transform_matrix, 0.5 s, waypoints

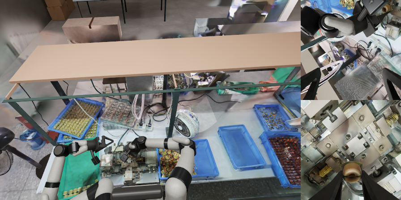R 355 87 157, -9 15 -98, 60 80 7, 27. L 334 205 396, 34 -75 -57, 10 63 -77, 89. Camera -124 -57 1288, 67 -1 -74, -4 -100 -3
right matrix: -0.798 0.597 -0.087 0.355 0.581 0.799 0.152 0.087 0.160 0.071 -0.985 0.157; gripper: 0.027
left matrix: -0.934 0.100 0.342 0.334 -0.206 0.632 -0.747 0.205 -0.291 -0.768 -0.570 0.396; gripper: 0.089

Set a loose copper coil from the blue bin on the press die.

right matrix: -0.851 0.525 0.008 0.342 0.525 0.851 0.002 0.111 -0.006 0.006 -1.000 0.145; gripper: 0.016
left matrix: -0.934 0.100 0.342 0.334 -0.205 0.633 -0.747 0.205 -0.291 -0.768 -0.571 0.396
